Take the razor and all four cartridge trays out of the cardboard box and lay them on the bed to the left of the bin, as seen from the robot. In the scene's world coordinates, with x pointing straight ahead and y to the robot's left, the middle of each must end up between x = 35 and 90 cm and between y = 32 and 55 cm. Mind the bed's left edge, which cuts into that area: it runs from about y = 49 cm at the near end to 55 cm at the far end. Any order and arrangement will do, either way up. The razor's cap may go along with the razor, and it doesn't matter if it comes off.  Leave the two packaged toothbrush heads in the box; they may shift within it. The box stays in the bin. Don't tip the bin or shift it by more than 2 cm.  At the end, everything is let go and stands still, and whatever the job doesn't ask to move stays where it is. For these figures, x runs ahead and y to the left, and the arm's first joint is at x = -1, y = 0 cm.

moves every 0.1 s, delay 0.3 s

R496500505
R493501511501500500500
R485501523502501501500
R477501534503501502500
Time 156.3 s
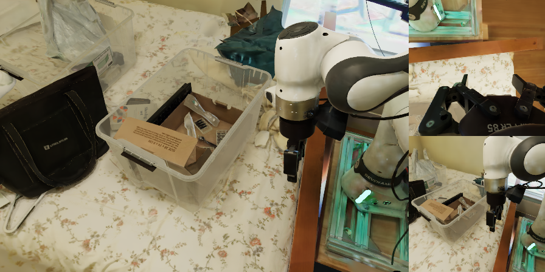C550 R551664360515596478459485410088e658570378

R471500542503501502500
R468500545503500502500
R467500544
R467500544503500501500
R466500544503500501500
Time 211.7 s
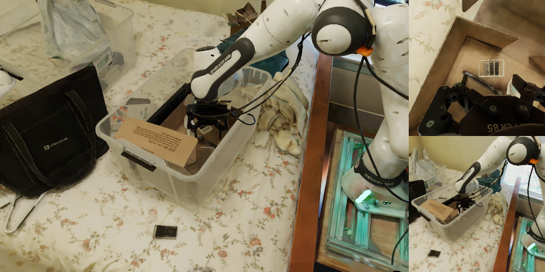C550 R498733443502595470400505509088e574592416

R499501502
R500498501
R501497500
R501497499
R502498498
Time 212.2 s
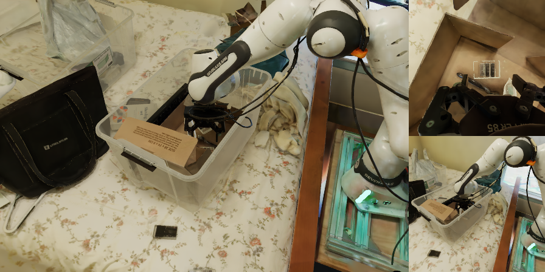C550 R495735443500595469400503509088e572594417

R502498498
R502498499
R502498499
R502498499
R502498499
R502498499
R502498499
R502498499
R502498499
R503499499
R503499499
R502500499
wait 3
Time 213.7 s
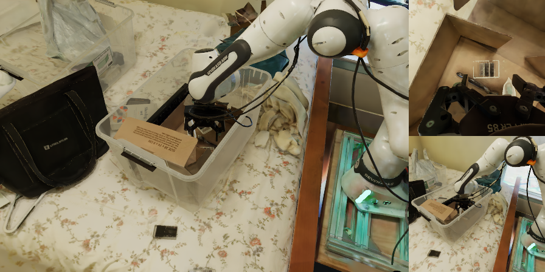C550 R495735443500595469400503509088e572594417

hold
R498506496
R496511493
R496521489
R496531487
R495537488
R494540491
R494534495
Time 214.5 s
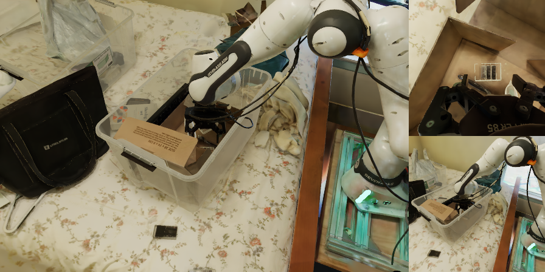C550 R496736440501595468400504508088e572595417

R494527499
R494518502
R494512504
R493509504
R493508504
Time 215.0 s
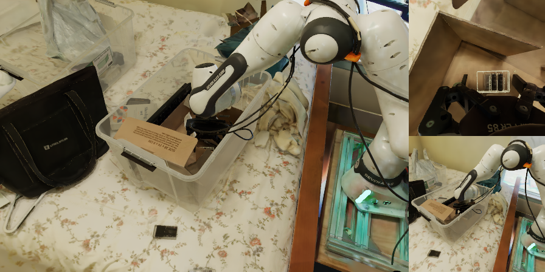C550 R497746436502595468400505509088e569599417

R493508504
R493508504
R494508503
R495507502
R496505501
R496502500
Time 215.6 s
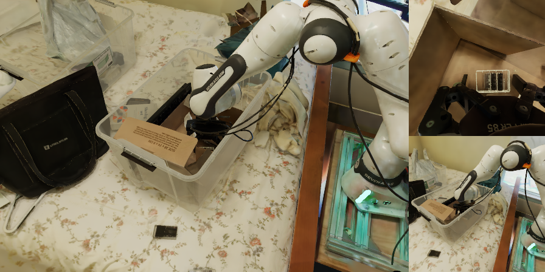C550 R497747437501595468400504509088e568599417

R497500500500499500460
R499498500500500500460
R500498500500500499460
R502499499500500499460
R502499499500500499460
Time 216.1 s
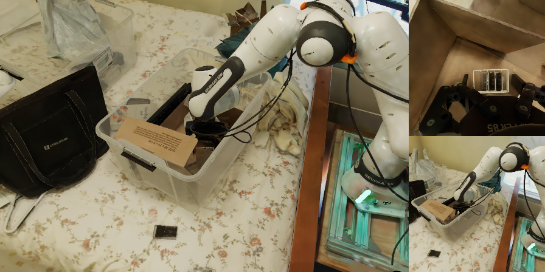C550 R496748438500595469400503508081e567601418

R502499499500500499460
R502499499500500499460
R502499499500500499460
R502499499
R502499499
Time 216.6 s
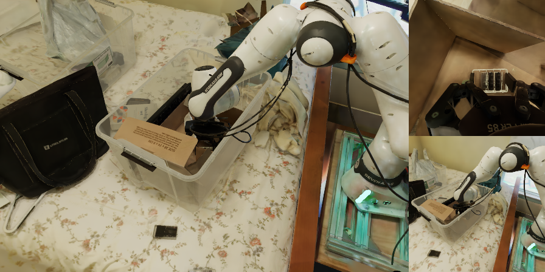C550 R495748438500595469400503508064e567601418

R502499499
R502499499
R502494500
R502489500
R502477502
R502466505
R502451508
R504442510
R505443509
R507447507
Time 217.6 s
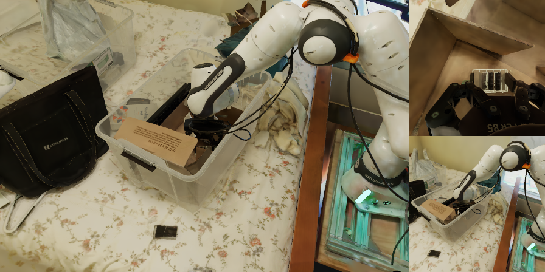C550 R495744437500595468400503508064e568599417

R509465504
R510481502
R510493501
R509499502
R507499502
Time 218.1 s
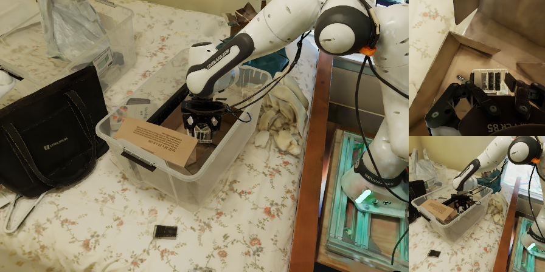C550 R493727440500595468400503508064e574591414

R503497502
R500496502
R499496501
R498498501
hold
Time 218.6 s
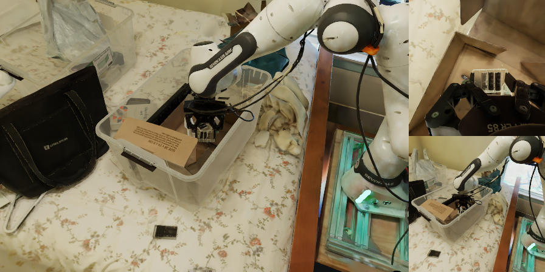C550 R496726440501595468400504508064e576589414

R499502501
R499502501
R499502501
R499502501
R499502501
R499502501
R499502501
R499501500
hold
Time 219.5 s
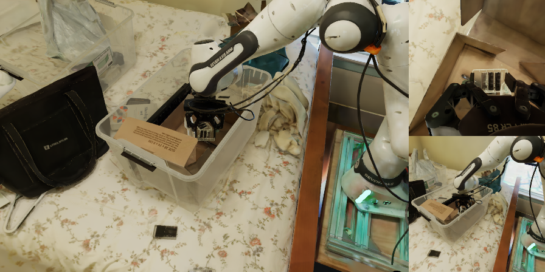C550 R496725440501595469400504508064e576588413

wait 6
R499495501
R499488501
R500471500500498500490
R500455498501497500490
R502434490501495500490
R505420483501493499490
R509414474501491499490
R512413469502490499490
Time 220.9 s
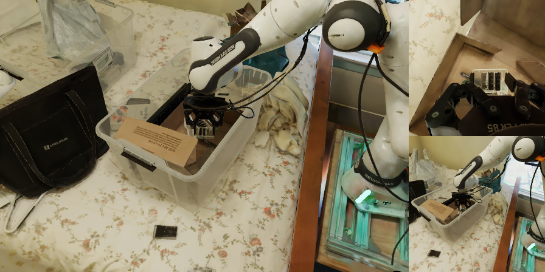C550 R495720441500596471400502507064e578586412

R514418462502489498490
R515423458502488498490
R514433454502488498490
R513441453502488498490
R512453454502490497490
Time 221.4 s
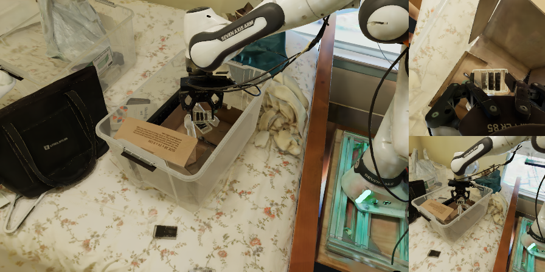C550 R494691432503597474400502494064e590576403

R511461457501491497490
R509470458501491497490
R507474457501491497490
R506476458501491497490
R504479456501491497490
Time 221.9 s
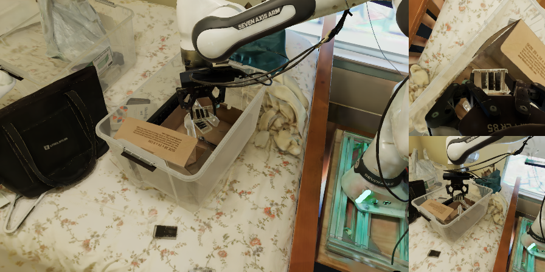C550 R494672415507597478402503480064e599570396

R503481455501491497490
R502483455501491497490
R501487455501490497490
R500490454501490497490
R499492455501491497490
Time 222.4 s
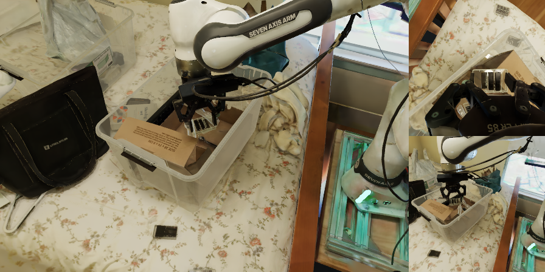C550 R494666398510598481405504469064e602569391

R498495455501491497490
R496498455501490496490
R495501456500490496490
R493506457500490496490
R492509457500490496490
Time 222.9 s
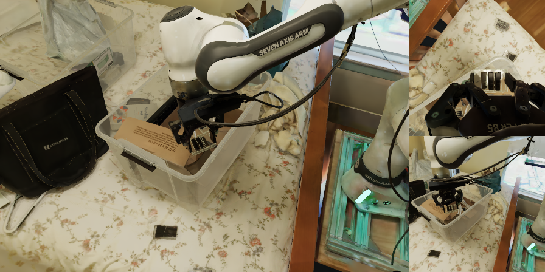C550 R493665380513598485410505457064e601569388

R491511458500490496490
R489515459500490496490
R487518460500489496490
R486520462499489496490
R485525465499489497490
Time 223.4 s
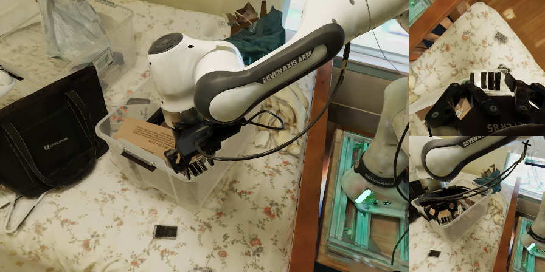C550 R492669362517598488416507446064e596571385

R484529467498488497490
R482532470498487498490
R481536474497486498490
R480539478496485498490
R481540480496486498490
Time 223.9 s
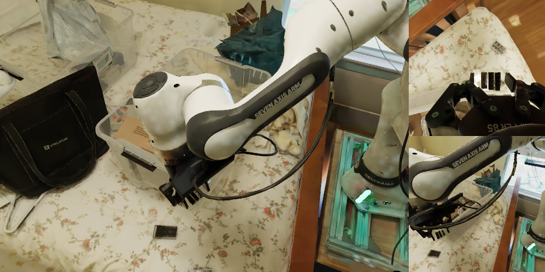C550 R490678349521597491425510435064e587576382

R481542483495486498490
R481543485495486498490
R481542486495485499490
R480543488495486499490
R480543488495486499490
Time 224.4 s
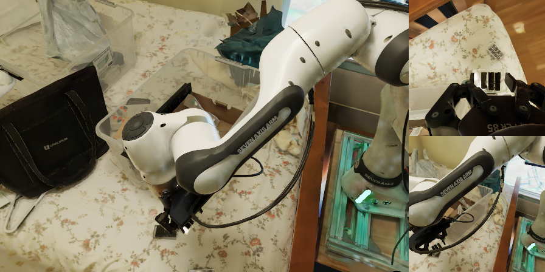C550 R486694341525597493436511424064e576584380

R480544489495486499490
R484531491496490499490
R484531492496491499490
R483533492496490499490
R482538492495489499490
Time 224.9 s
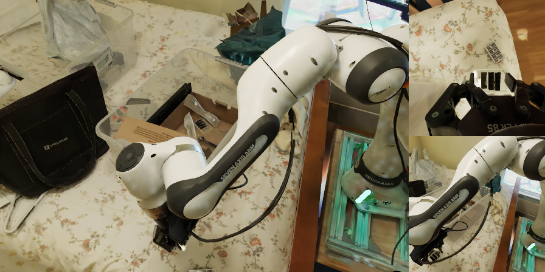C550 R482711338527596494449509415064e566594378

R484531494496491499490
R485534494496492499490
R485536495496492499490
R486538495496492499490
R487538496496493500490
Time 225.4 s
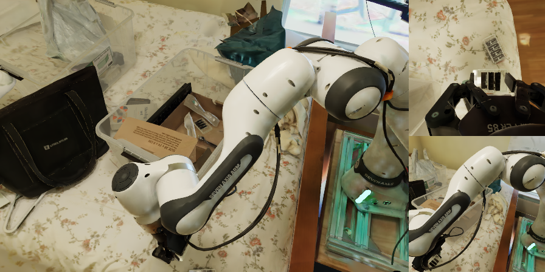C550 R479724336529596494458507410064e559604377

R488533497497494500490
R489527498497496500490
R490520499498497500490
R491515500498498500490
R492512500
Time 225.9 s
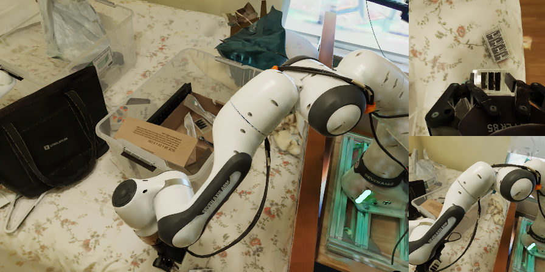C550 R477738334530595494464505407064e554613376

R492510501
R492509501
R493508502
R495505503
R498501504
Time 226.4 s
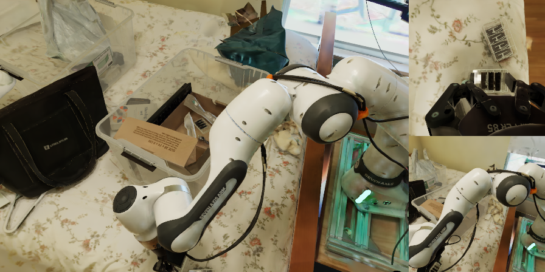C550 R477744334531595493464505407064e552618376

R497499504499498501518
R497499504499498501518
R497499504499498501518
R498499504499498500512
R499499504
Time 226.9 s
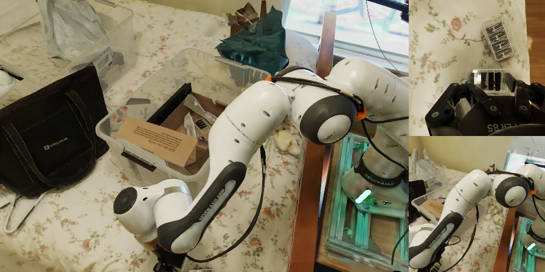C550 R476745334531595493464504407067e552619375

R499499504
R500499502
hold
hold
R500498499
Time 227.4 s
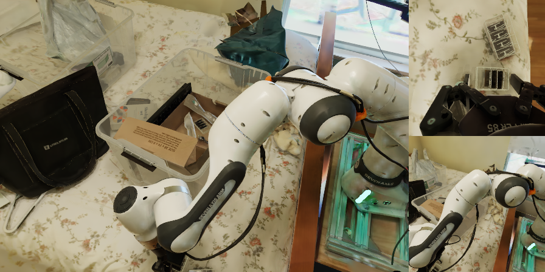C550 R476745335530595493466504406082e552619376

R500498499
R500498499
R500498499
hold
hold
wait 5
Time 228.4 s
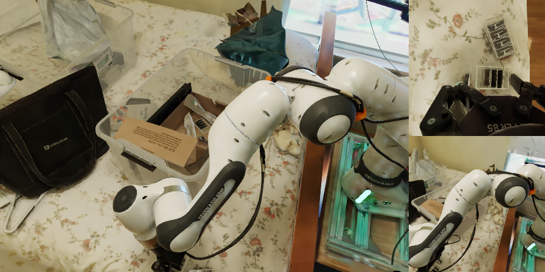C550 R476745335530595492466503406082e552619376

hold
hold
hold
R500494500
R500487500
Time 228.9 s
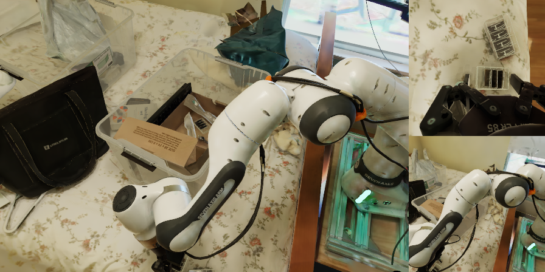C550 R476745335530595492466503406082e552619376

R501471500
R502455500501501501500
R505437502503502501500
R510425503504504502500
R515418506506506502460
R520417508507508503460
R522419513508509503460
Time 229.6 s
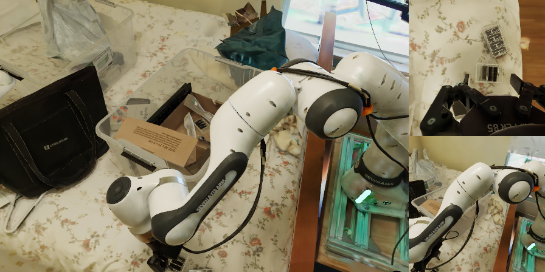C550 R474733335530595493466504406082e555613376

R524422516509510503467
R524425522509510503476
R523427526508510504485
R522434532507510504495
R521440536506509504500
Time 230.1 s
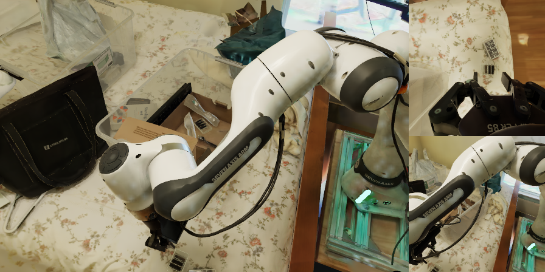C550 R477701337526596497459509409048e565595377

R520453539504508503500
R518463539503507503500
R516473541502505502500
R516479543501504502500
R515482543501502502500
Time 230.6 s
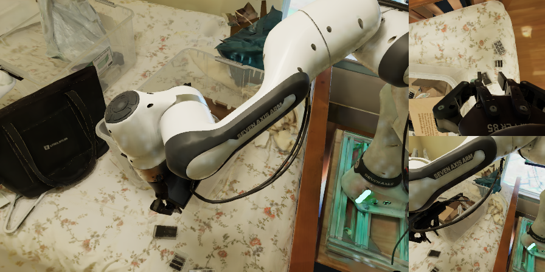C550 R482676348522597501452512413037e578582379

R515486545
R515488546500501502500
R515490546
R514492547499501502500
R514494547499501503500
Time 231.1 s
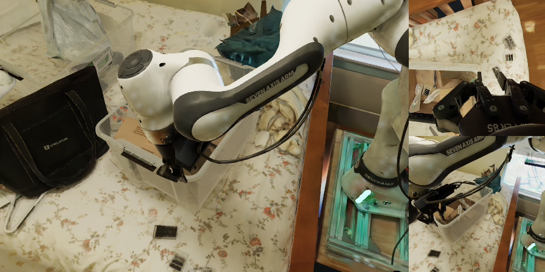C550 R485667364521598502448513415037e586576383

R513496546499501503500
R512499546499501503500
R511501546499501504500
R510503545499501504500
R508505546499501505500
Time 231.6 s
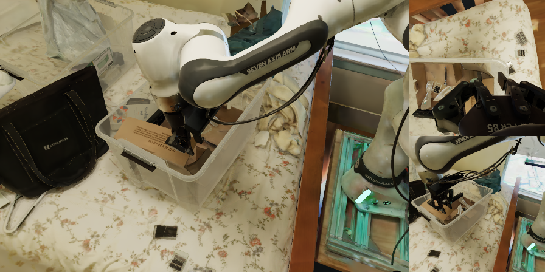C550 R489664382521598500447512416037e592572387

R507508546499501505500
R507509545499500505500
R506513544499500505500
R506515544499500505500
R505517543499501505500
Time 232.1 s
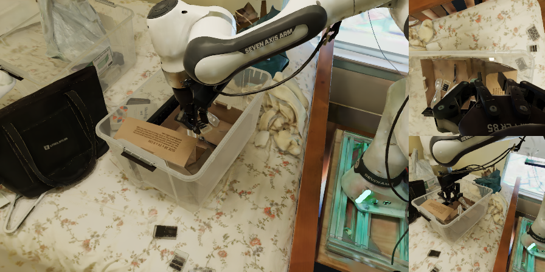C550 R493664400520598498446510416037e596571391

R505521542499501505500
R504525541499501505500
R502528539499500505500
R500533537499500505500
R498538535499500504500
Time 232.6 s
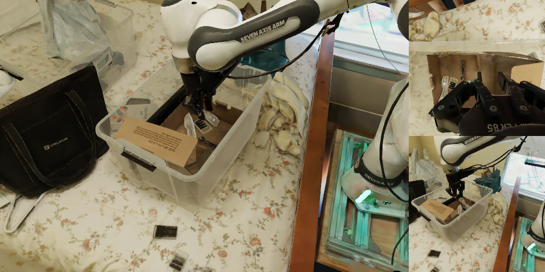C550 R497669417518598496446506416037e597571394

R497540534500500504500
R496543532500500504500
R496545530500500504500
R495546528500500503500
R495547526500500503500
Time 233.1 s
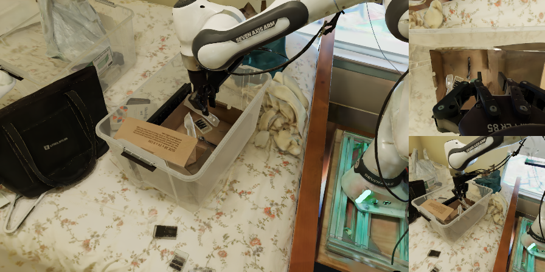C550 R499680430516598493445503416037e595572398

R494548525501500503500
R494548524501500503500
R495549523501500503500
R495550521501500503500
R495550521501500503500
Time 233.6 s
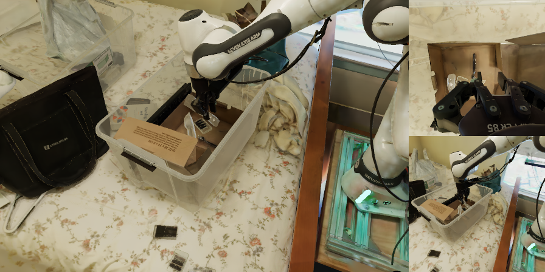C550 R500696440515599492445502417037e589576403

R495551519501500503500
R495550518501500503500
R494537513501500503500
R493534511501500503500
R492530510502500503500
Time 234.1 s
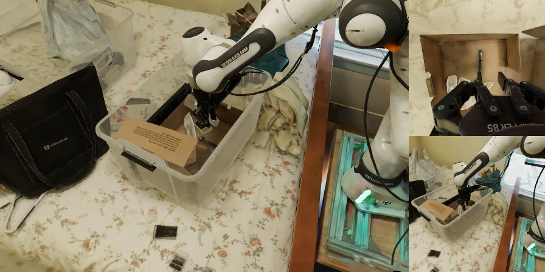C550 R501713446515599491445501417037e582582408

R491528510502500503500
R492523509502500503500
R492521508501500503500
R492519507501500503500
R492517507501499503500
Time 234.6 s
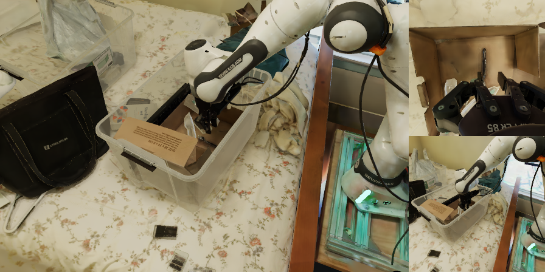C550 R502724449514599491444501417037e577587411

R492516506502499503500
R492515506502499503500
R492515505502500503500
R493515504502500503500
R493514504502500503500
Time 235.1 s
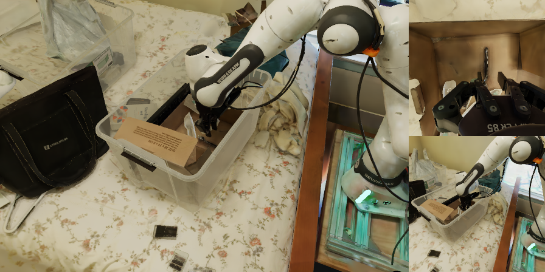C550 R502729449514599491444500417037e575589412

R493512504502500503500
R493509504
R493507504
R493505504
R493505504
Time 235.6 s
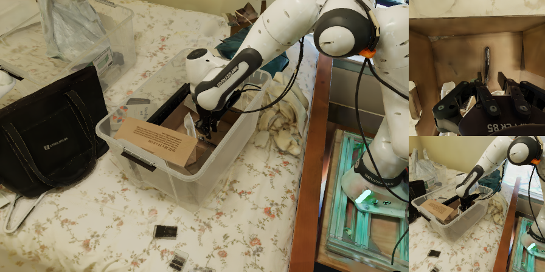C550 R502732450514599491444500417037e573591413

R494505503
R497504502
R498502501
hold
hold
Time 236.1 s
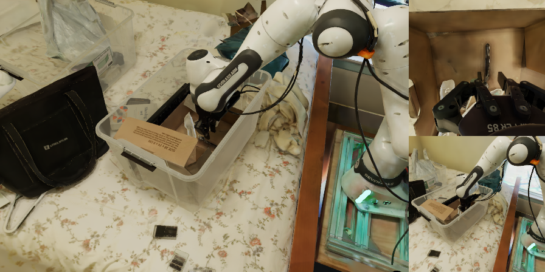C550 R501733451512599492444500417037e573591413

hold
hold
hold
hold
hold
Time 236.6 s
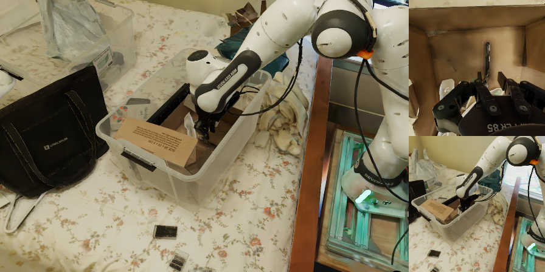C550 R500734451511599493444500417037e572592413

R500506499
R499512499
R500522499
R501531498
R501534498
R501534497
R499526497
R498518497
R498509497
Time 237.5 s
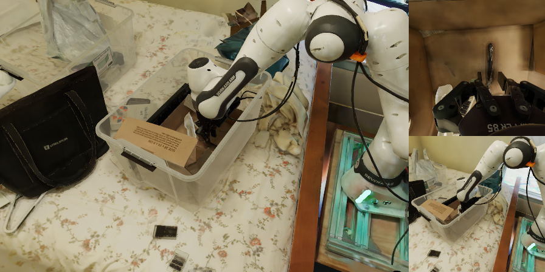C550 R502742451512599493444501417037e570595415

R498503497
R498500497
R498500497
R498500497
R498500497
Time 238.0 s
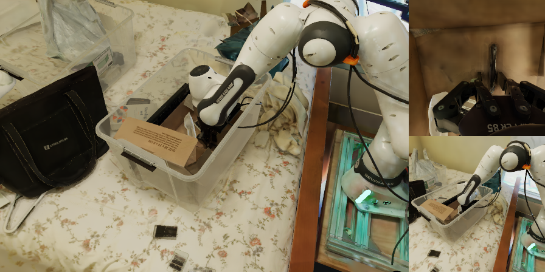C550 R502747450512599493444501417037e567599416

R499500497
hold
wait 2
R501500500499499500463
R502500500499499500463
R502500500499500500465
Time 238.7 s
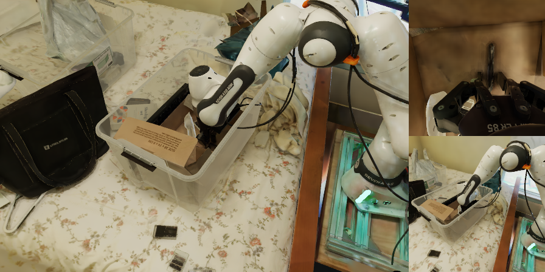C550 R501747450511599493444500417037e567599416

R502500500500500500475
R501500500500500499484
R501500499500500499492
R501500499500500499493
R501500499500500499493
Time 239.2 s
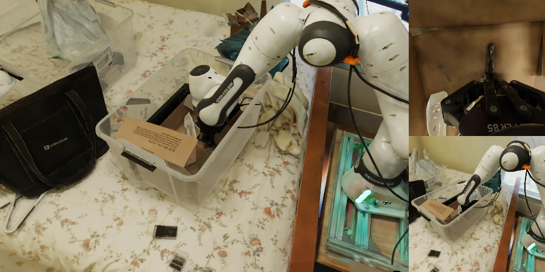C550 R502747450511599492444500417008e568599416

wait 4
R501495499
R501490499
R500478500
R499466501
R498450502
R498439503
R499438503
R502443503
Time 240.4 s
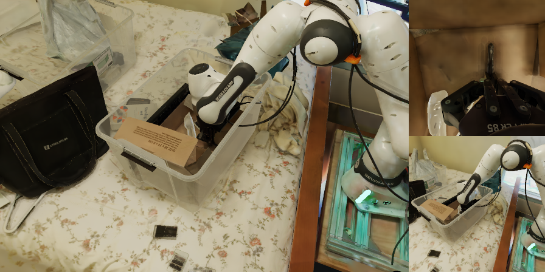C550 R501744449512599492444500417008e569597415

R505461503
R507477503
R508489503
R508495503
R507495504
